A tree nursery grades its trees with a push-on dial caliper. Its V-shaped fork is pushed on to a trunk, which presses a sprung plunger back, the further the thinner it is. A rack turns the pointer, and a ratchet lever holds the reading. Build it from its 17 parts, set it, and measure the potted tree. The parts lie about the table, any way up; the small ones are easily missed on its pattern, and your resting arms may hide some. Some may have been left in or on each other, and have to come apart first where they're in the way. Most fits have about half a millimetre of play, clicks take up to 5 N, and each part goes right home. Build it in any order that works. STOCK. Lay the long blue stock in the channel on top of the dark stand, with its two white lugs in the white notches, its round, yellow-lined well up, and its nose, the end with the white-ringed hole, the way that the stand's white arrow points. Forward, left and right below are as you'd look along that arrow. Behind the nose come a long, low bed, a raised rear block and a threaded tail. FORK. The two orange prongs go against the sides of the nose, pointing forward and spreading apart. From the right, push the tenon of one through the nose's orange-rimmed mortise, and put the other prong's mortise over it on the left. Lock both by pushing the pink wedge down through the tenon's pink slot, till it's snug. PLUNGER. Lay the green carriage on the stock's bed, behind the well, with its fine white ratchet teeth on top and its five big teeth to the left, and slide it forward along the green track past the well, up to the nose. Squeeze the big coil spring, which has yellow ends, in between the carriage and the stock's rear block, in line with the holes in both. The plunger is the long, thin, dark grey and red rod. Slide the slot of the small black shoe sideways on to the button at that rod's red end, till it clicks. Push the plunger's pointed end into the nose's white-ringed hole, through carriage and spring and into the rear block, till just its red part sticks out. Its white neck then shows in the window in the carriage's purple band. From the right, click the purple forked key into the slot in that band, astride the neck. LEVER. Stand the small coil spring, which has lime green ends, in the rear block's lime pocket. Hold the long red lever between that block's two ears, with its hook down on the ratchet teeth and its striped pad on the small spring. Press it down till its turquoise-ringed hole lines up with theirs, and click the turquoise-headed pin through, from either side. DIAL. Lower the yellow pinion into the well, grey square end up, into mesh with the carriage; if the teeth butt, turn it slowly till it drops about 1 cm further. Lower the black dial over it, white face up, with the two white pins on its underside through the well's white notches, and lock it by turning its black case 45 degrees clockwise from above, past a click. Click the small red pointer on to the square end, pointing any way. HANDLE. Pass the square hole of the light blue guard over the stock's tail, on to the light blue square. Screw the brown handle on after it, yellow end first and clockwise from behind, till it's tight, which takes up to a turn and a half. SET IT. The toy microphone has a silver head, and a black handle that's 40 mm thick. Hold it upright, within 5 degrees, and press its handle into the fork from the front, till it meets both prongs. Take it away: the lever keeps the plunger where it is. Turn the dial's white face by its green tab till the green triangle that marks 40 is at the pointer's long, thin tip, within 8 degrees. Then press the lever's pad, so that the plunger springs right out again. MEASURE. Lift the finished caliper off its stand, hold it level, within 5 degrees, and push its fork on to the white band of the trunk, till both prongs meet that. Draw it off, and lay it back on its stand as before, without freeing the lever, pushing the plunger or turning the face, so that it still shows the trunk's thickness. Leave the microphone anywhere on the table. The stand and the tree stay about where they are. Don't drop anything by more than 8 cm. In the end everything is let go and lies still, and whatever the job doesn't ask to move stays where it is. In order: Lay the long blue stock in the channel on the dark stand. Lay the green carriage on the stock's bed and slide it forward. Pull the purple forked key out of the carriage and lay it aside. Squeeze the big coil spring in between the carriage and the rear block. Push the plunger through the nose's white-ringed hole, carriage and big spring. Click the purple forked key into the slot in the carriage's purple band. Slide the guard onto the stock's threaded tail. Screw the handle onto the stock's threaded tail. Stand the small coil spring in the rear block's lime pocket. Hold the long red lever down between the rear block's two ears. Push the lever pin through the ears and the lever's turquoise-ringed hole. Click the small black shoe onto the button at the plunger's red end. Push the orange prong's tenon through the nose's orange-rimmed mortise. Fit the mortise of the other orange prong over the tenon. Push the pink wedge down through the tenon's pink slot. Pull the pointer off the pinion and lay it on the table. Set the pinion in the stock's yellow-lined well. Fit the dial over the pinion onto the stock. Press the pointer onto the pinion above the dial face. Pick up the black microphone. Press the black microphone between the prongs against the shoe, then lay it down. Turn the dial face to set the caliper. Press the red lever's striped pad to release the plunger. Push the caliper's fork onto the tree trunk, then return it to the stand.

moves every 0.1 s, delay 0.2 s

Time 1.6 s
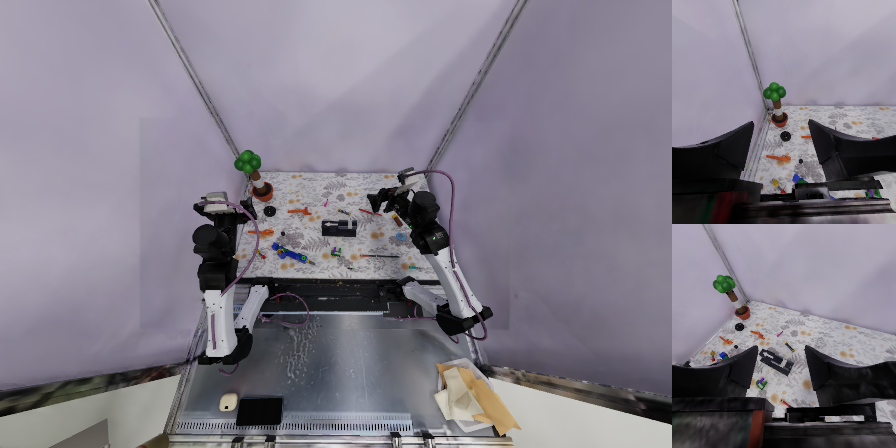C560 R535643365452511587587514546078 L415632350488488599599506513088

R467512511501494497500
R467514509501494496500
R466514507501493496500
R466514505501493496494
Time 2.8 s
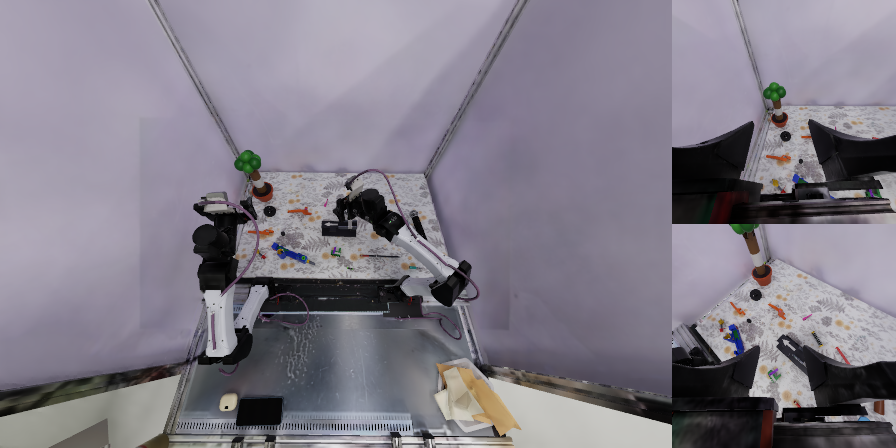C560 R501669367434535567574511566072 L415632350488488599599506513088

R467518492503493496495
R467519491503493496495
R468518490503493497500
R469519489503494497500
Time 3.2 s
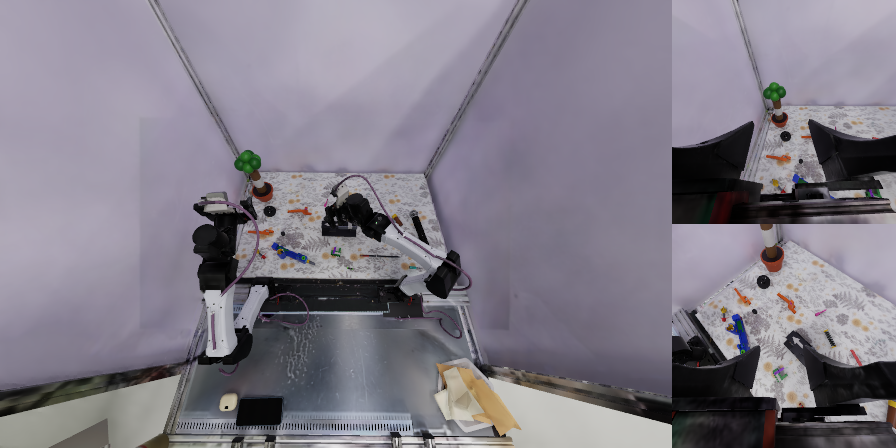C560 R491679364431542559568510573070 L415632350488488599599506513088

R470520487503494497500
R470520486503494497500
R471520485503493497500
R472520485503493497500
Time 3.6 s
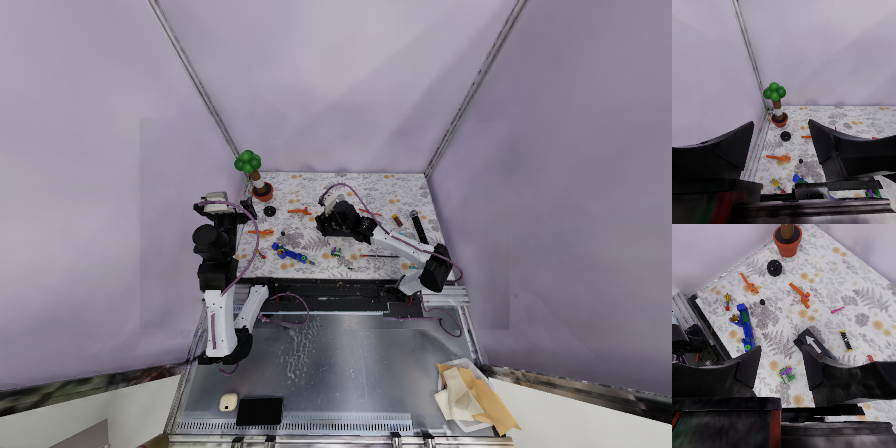C560 R482689358429548552562508578068 L415632350488488599599506513088

R473521484503493497500
R473522482503493496495
R474523480503493496495
R475523479503493497500
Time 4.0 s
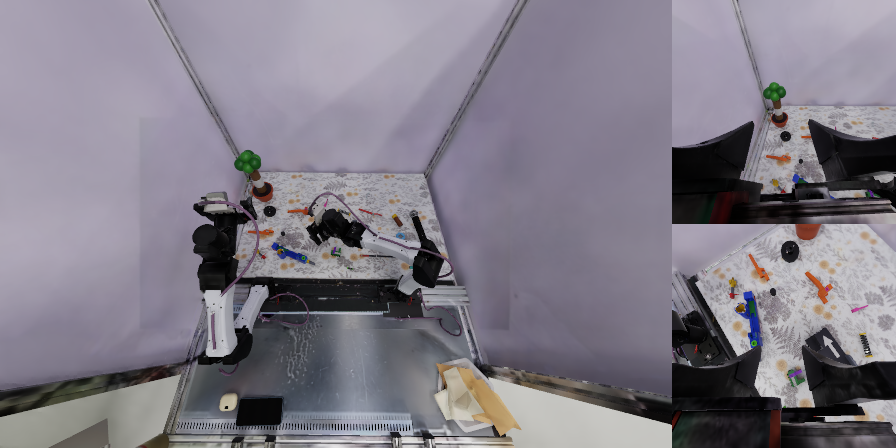C560 R474698351428554544556506583067 L415632350488488599599506513088

R477522479503493497500
R478522478503493497500
R480519481504494497500
R481518483504494498500
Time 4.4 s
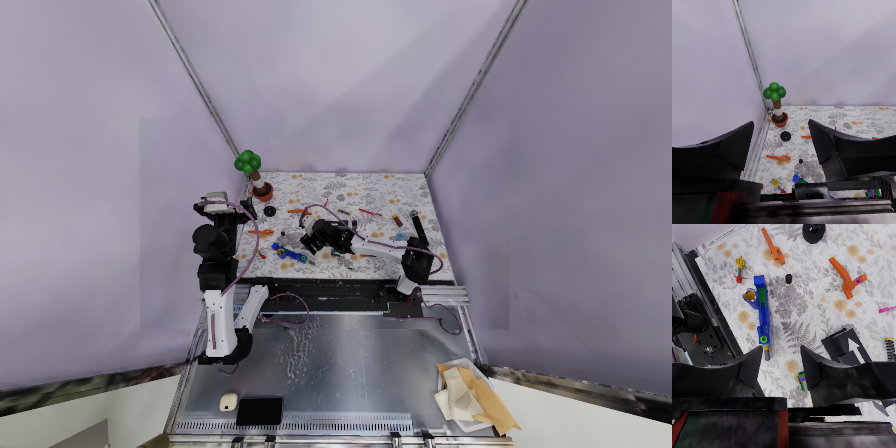C560 R467709343429560536548505587064 L415632350488488599599506513088

R482515486504495499500
R483512490504496501500
R486510494504497501500
R488508498505498502500
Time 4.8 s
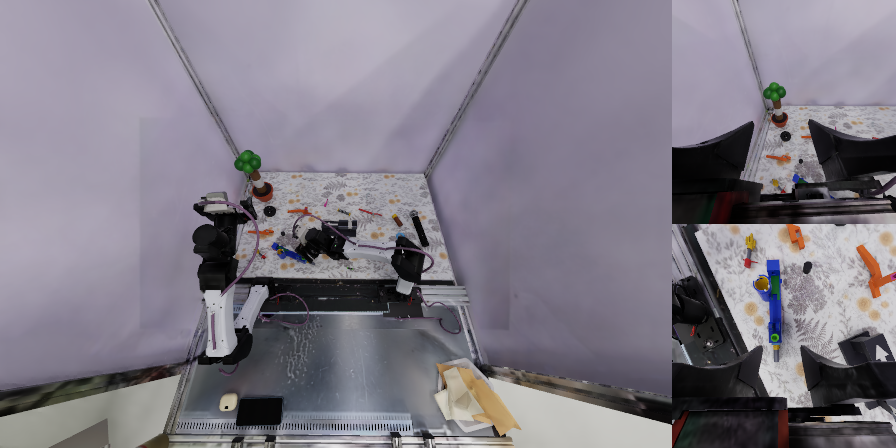C560 R462717336430564531542503591064 L415632350488488599599506513088

R490506501505499502500
R491504502504500502500
R491503502504500502500
R491502501504500502500
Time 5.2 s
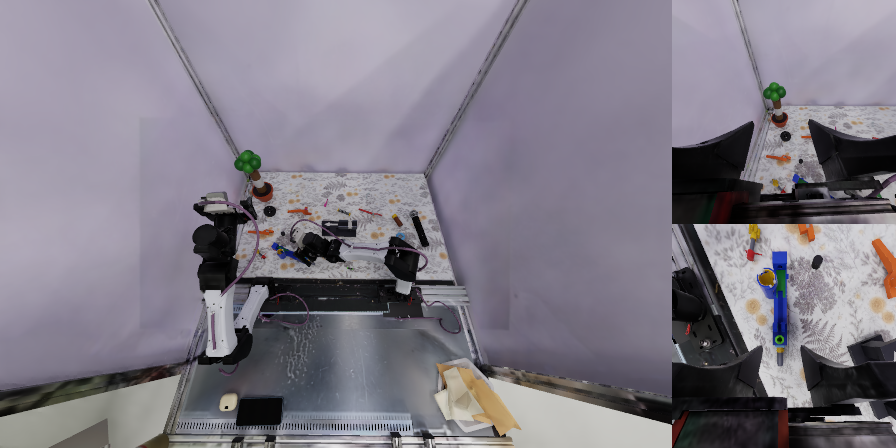C560 R460722334430565529540503591064 L415632350488488599599506513088

R491501501504500502500
R491501501504500502500
R492499502504500502500
R493496502504500503500
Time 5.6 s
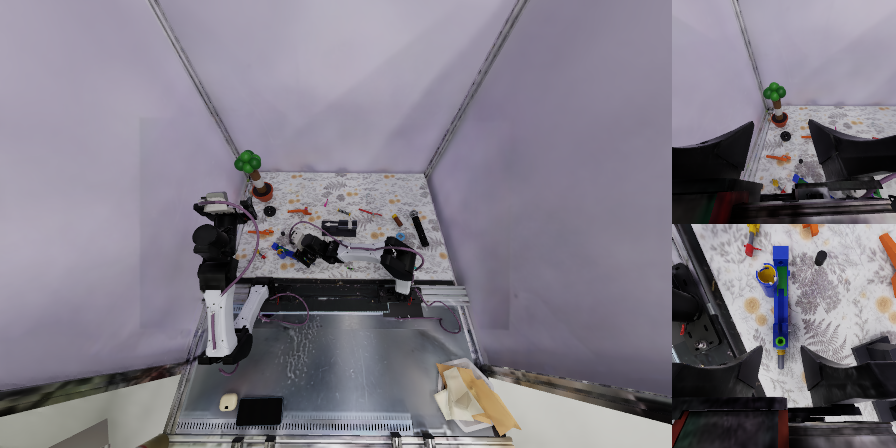C560 R459725334431566529540502592064 L415632350488488599599506513088

R494493502504500503500
R494491502504500504500
R495492502504500503500
R495492502504500503500
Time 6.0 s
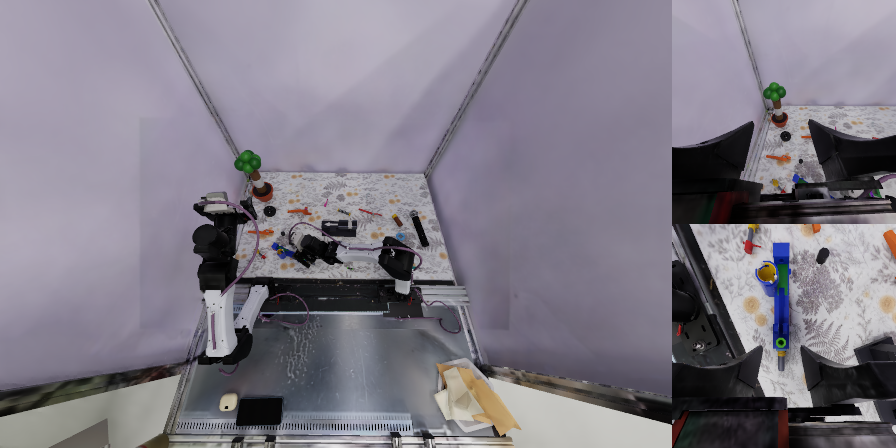C560 R459726334431567529540502592064 L415632350488488599599506513088

R496493502503500502500
R497494502502500502500
R499496502
R499496501
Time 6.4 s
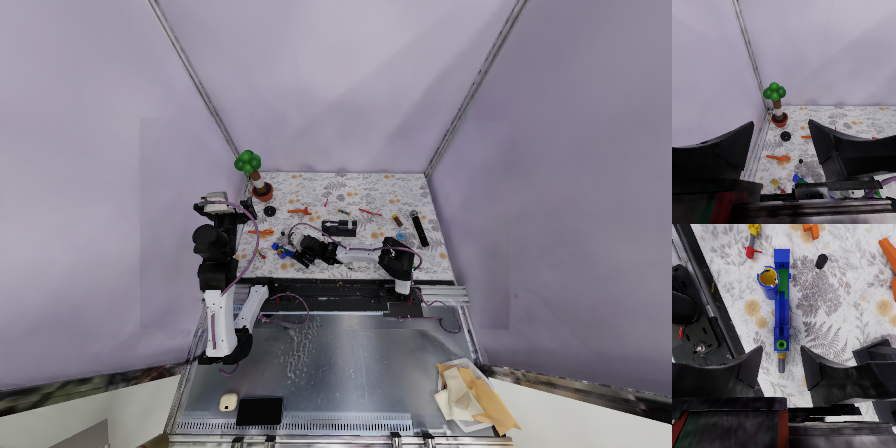C560 R458726334430565530540501592064 L415632350488488599599506513088

R500497501
hold
hold
hold
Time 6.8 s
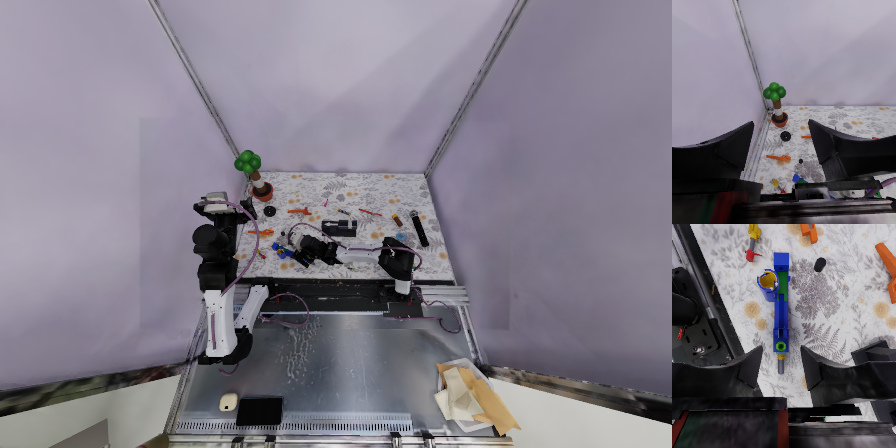C560 R458725335429564531540500592064 L415632350488488599599506513088

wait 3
R497503501501501501491
R493507502501501502491
R492513502501501502491
R492519501
R495522500
R496525500
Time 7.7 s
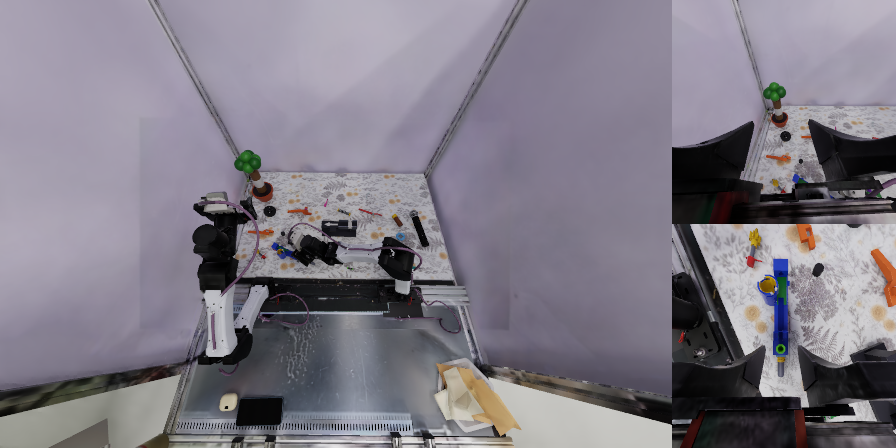C560 R456724335428561532540500591054 L415632350488488599599506513088

R495522501
R494518501
R495519501499501498500
R496519502
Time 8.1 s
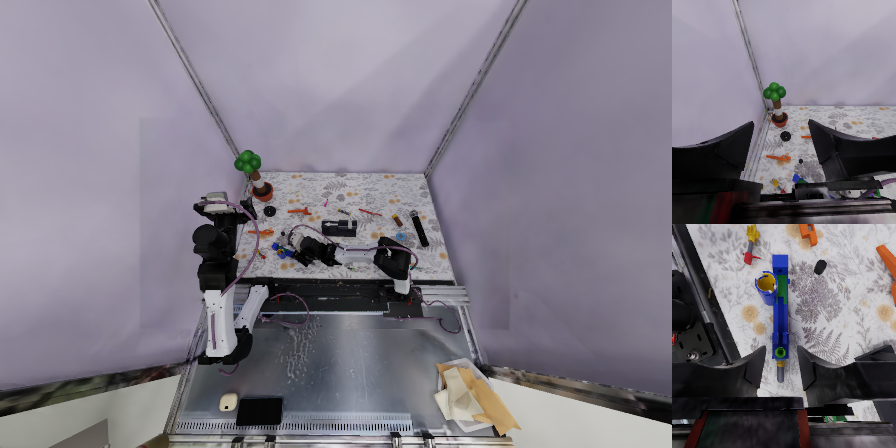C560 R455729336428562532541500591053 L415632350488488599599506513088

R496518503
R496518503
R496514503
R496511503
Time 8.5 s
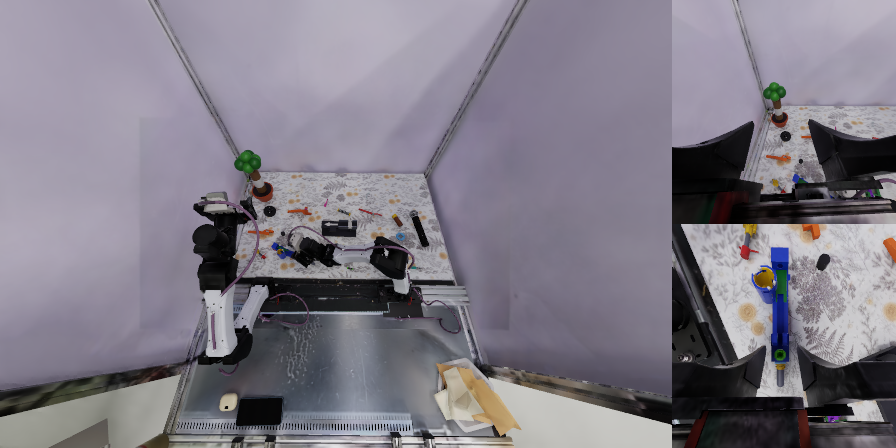C560 R455731336429563532541500591053 L415632350488488599599506513088

R497510502
R498510502
R498510502
R498510502
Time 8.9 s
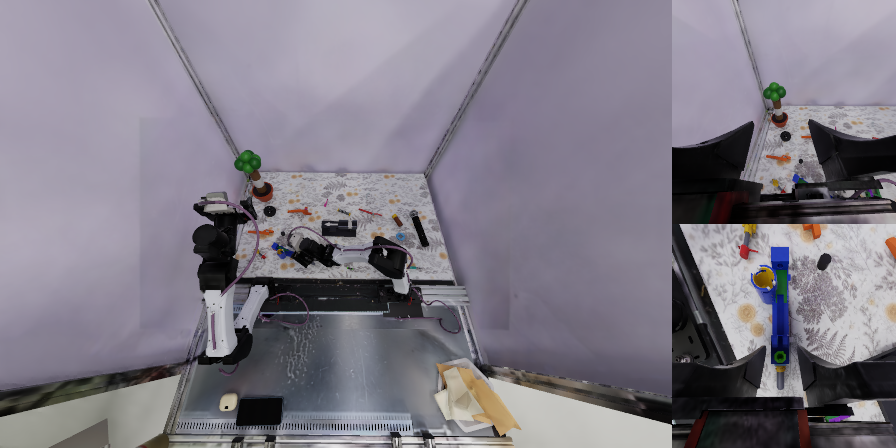C560 R455732336428562532541500591053 L415632350488488599599506513088

R499509502
R499504502
R498498501
R497496501
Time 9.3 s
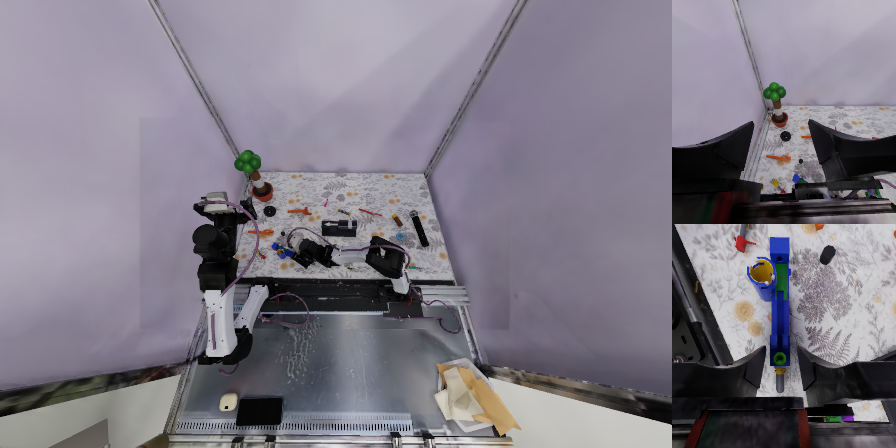C560 R455736336430564531541500591053 L415632350488488599599506513088

R497496501
R498496501
R498496501
R498497501
R498497501
R499497500
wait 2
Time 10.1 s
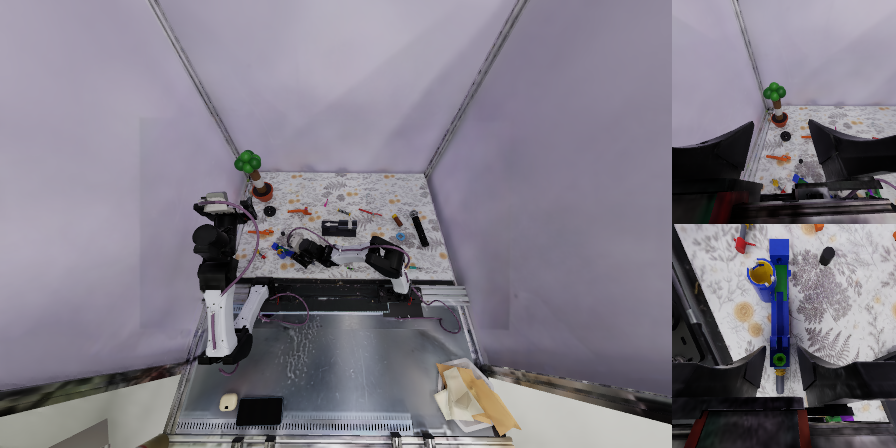C560 R454735336429563532541500591053 L415632350488488599599506513088

hold
R500500500500501499460
R500500500500501499460
R500500500500500500460
R501500501500501499472
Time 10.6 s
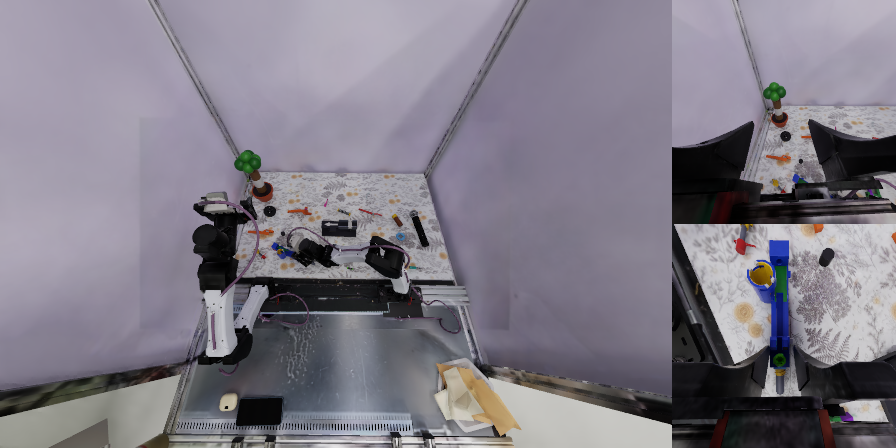C560 R454735336429563532541500591035 L415632350488488599599506513088

R501500501500500499471
R500500500500500499471
hold
hold
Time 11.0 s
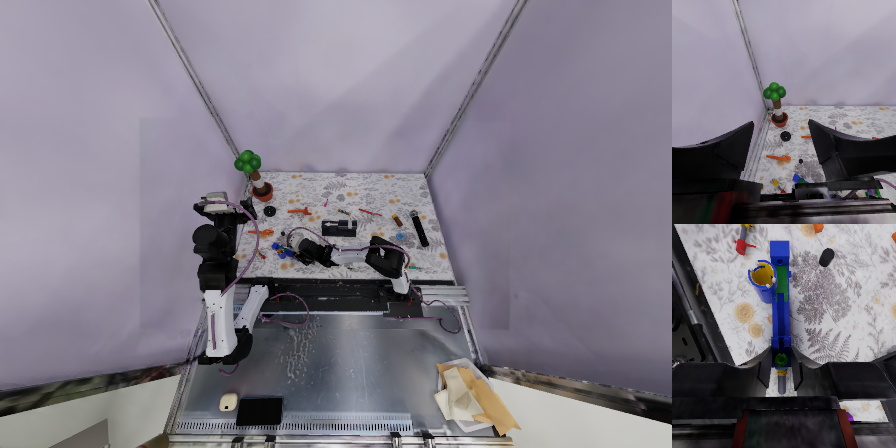C560 R454735336429563532541500591030 L415632350488488599599506513088

hold
hold
R503494499499499499490 L501508499500496501500
R505488497499497497490 L502516499501493502500
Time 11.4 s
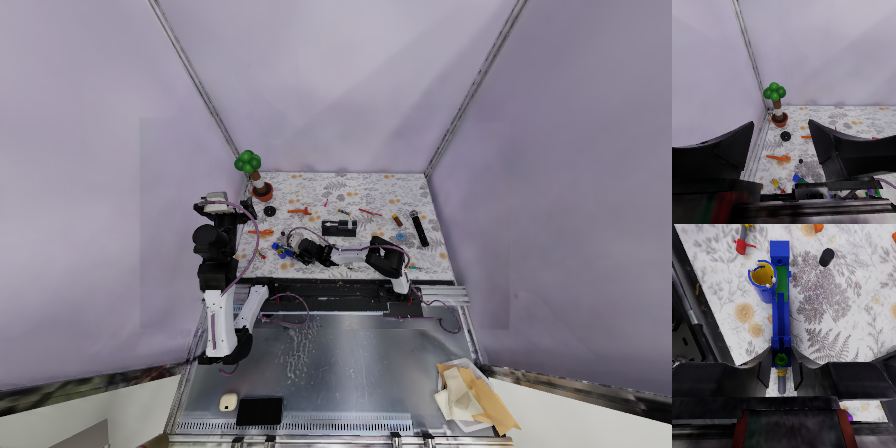C560 R454735336430564532541500591030 L415632350488488599599506513088

R510482499499495498490 L513523500500497503500
R514478500500492499490 L516523500500499503500
R519473503500490500490 L517519500501500502500
R517472503500491501490 L512513500502499501500
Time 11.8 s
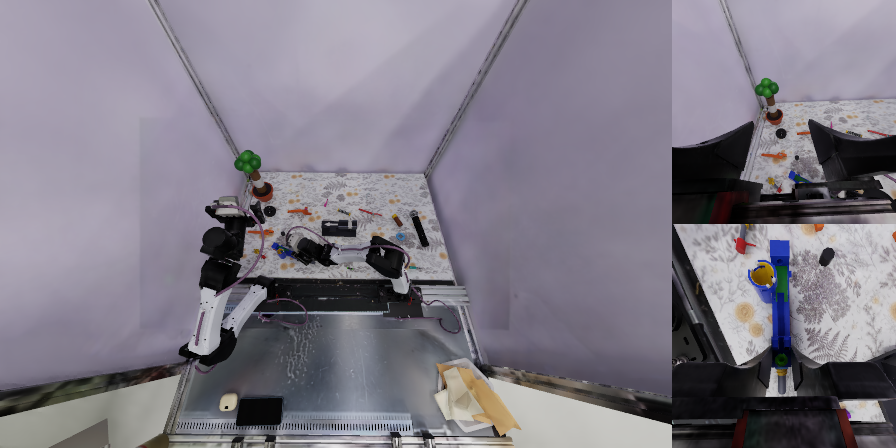C560 R454734336431566531540499591030 L422638350493490599599508508088

R523470508501489503490 L511511500502500501500
R528468511501488505490 L511508500501501501500
R529468512501487506490 L513507500501504501500
R531466515502487507490 L517509500500506501500
